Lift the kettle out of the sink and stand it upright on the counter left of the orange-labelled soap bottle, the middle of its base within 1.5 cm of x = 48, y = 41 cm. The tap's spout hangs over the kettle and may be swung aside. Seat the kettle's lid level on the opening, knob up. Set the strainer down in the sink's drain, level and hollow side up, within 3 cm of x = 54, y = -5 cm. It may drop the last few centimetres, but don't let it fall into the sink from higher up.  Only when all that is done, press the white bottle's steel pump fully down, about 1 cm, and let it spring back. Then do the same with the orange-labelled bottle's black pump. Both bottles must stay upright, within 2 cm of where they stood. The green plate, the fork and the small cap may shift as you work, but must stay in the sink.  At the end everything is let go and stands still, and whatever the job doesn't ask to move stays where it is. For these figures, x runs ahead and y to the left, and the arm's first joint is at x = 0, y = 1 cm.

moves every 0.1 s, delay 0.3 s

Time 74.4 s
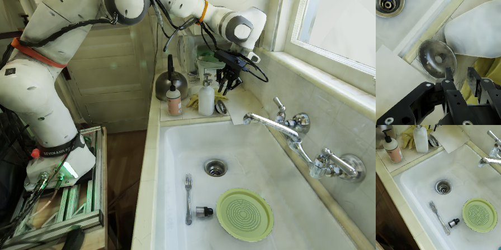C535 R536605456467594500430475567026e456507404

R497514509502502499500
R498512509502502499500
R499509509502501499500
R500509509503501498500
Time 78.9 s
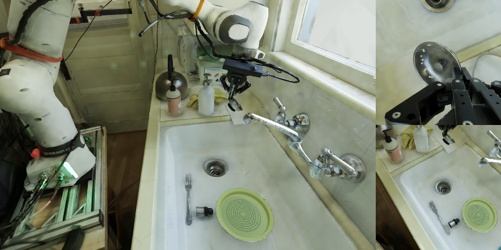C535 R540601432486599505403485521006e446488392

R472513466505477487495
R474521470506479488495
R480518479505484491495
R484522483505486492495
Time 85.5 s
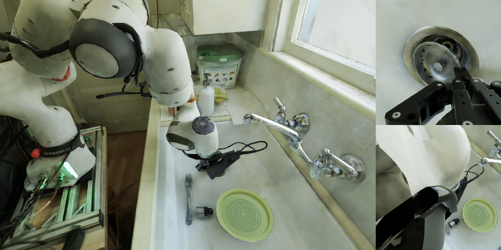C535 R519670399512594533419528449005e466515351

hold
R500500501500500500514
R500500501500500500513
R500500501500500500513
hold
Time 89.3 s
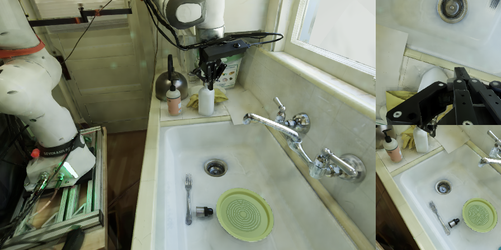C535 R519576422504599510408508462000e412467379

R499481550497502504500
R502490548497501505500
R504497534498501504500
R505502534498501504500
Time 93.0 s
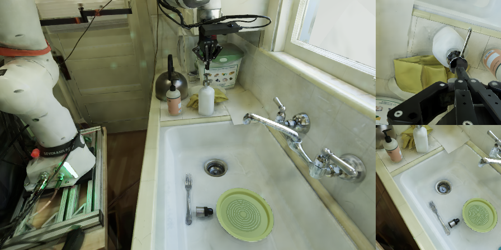C535 R518573453499600503406500466000e424472387

R498525498
R499522499
R498523498
R498522498
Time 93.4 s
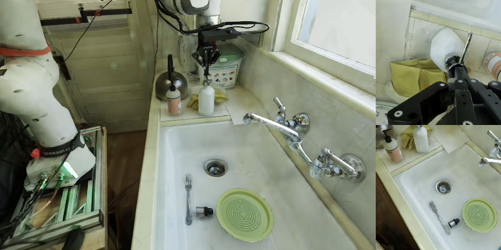C535 R518579452499600503406500466000e424472387

R498523498
R498524498
R498525498
R497527498
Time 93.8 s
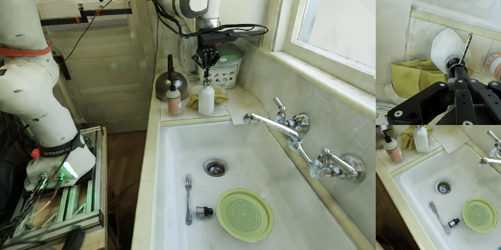C535 R518580452500600504406502466000e424472387

R497528497
R497528497
R497528497
R497528497
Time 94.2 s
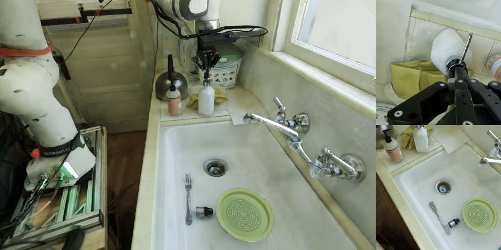C535 R518581452501600504406502466000e424472387

R497528497
R497528497
R497528497
R497528497
R497528497
R497528497
R497528497
R497528497
R498514498
R499500499
R499482498
R498464497
R485457495
R472457493
R457469494
R447480495501501503500
R440490494501501503500
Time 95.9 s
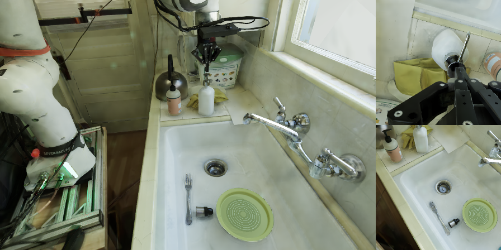C535 R517572451501600502406502465000e420471386

R452495493501501503500
R453496496
R452496501501502501500
R447496505
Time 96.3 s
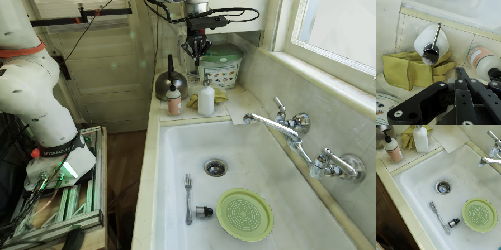C535 R504568451500600502407501464000e411467383

R445499511500503500500
R449501513500503499500
R455502513500504499500
R468501510501504500500
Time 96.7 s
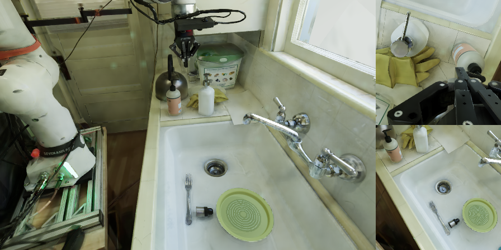C535 R492568451499600500407499463000e402466382

R480506506502504500500
R488509504502504500500
R492512504503504501500
R492511505502504501500
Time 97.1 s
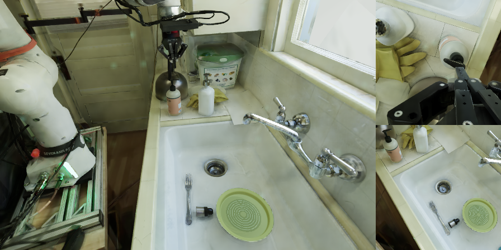C535 R482570453501600498407500462000e396465381

R493510506502504501500
R494509507502504501500
R495509507502504501500
R496509507502503501500
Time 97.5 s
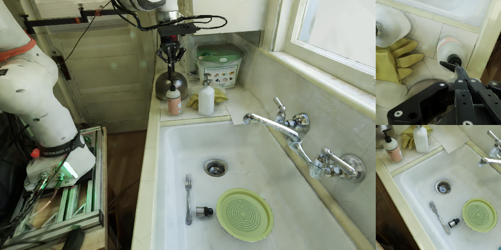C535 R481574453501600498407500463000e396465381

R496508507502503502500
R497505507502503502500
R497502507502503501500
R498500507502503501500
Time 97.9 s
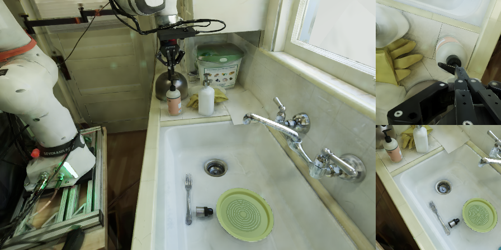C535 R480577453501600498407500463000e396465381

R498499507502503501500
R497499507502503501500
R497499507502503501500
R497499507502503501500
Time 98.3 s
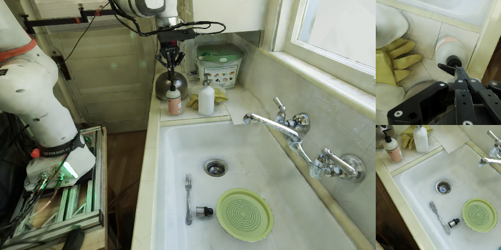C535 R480578453501600498407500463000e397465381

R497499506502502501500
R498499504
R500499502
hold
hold
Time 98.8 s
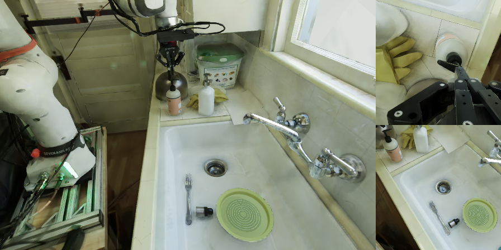C535 R479578454500600500406500465000e397465382

hold
R501507499
R500516499
R498523498
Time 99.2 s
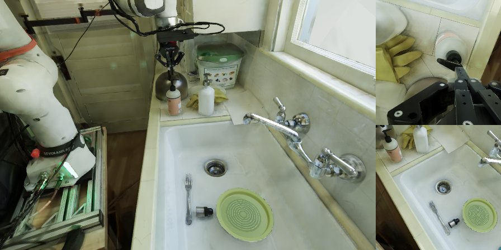C535 R479578454500600500406500466000e397465382

R496528495
R495528494
R495525493
R494524492
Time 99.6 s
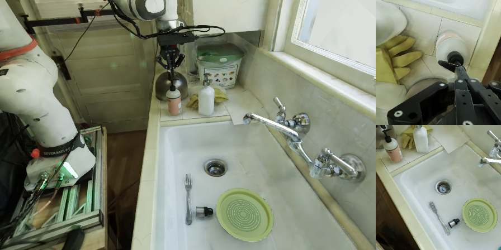C535 R479582455500600501406500466000e398465382

R493524492
R492526491
R491527491497500501500
R491528490497500502500
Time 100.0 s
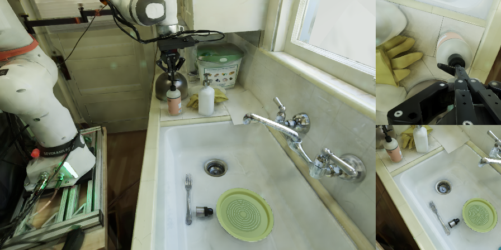C535 R480584455501600502406502466000e399465382

R491529490497500502500
R491530490497499502500
R490530489497499502500
R490530489497499502500
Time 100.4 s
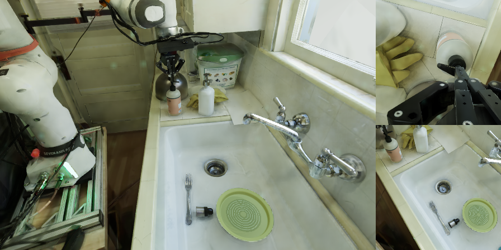C535 R479586455502600503406502467000e399465382

R490530489497499502500
R489530489497499502500
R489530489496499502500
R489530488496499503500
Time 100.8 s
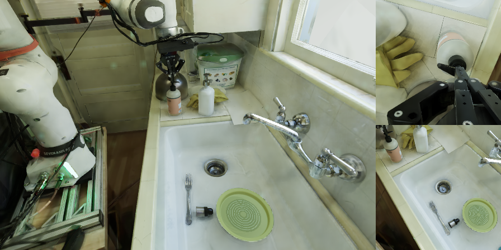C535 R480586455502600503406503467000e399465383

R489530488496499503500
R489530488496499503500
R489530488496499503500
R489530488496499503500
R489530488496499503500
R492516491496499503500
R495502494496499503500
R496483496496499503500
R498464497496499502500
R497446490497499502537
R496434482498499501537
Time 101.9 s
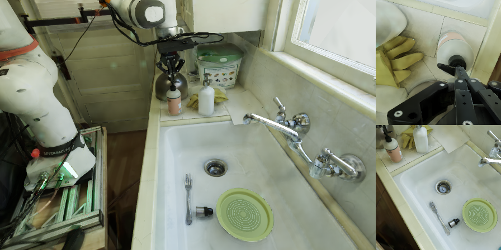C535 R480585455501600502406502467000e398465382

R495425471498499501540
R494420464499498500540
R494442470499497500540
R494465479499497500540
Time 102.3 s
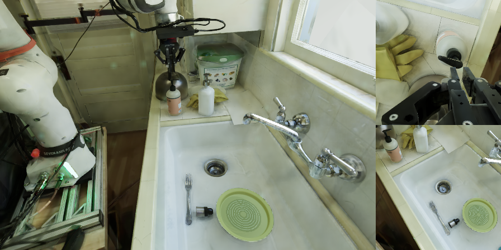C535 R480569453500600501405500468023e393465380

R495487487498497501540
R496498491498497502536
R497501492498497502526
R498501493498497502517
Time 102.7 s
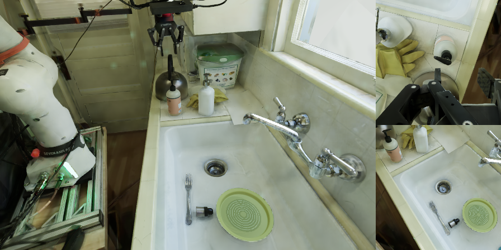C535 R479554448502600501405502468062e384465376

R499500494499498501507
R499499497
R499499499
hold
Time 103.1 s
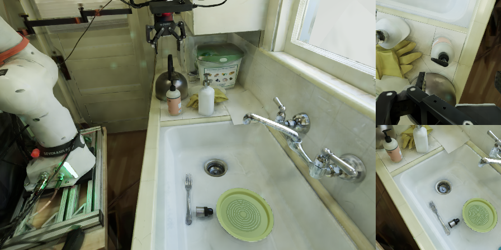C535 R479555446500600500406500466089e384465376

R499498500
R499498500
R500498499
hold
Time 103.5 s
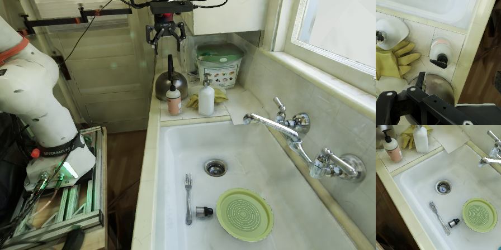C535 R478555446500600500406500466089e383465376

hold
hold
hold
hold
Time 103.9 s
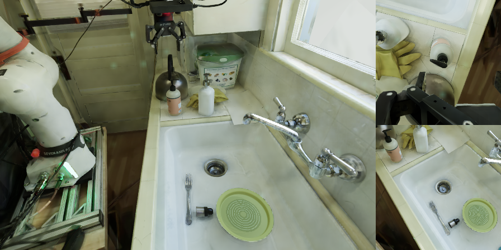C535 R478554446500600500406500466089e383465376

hold
hold
hold
hold
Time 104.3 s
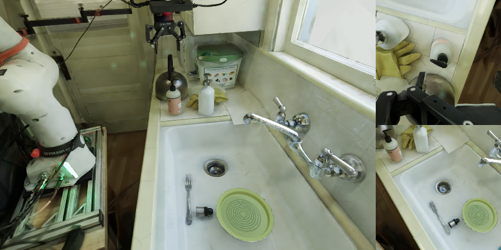C535 R478554446500600500406500466089e383465376

hold
hold
hold
hold
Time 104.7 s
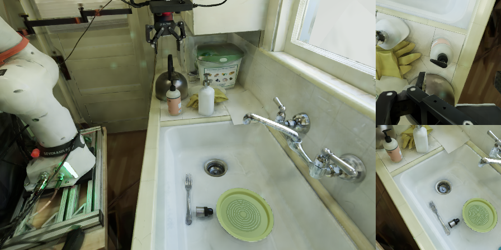C535 R478554446500600500406500466089e383465376

hold
hold
hold
hold
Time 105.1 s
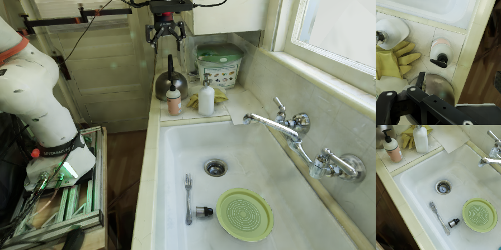C535 R478554446500600500406500466089e383465376

done
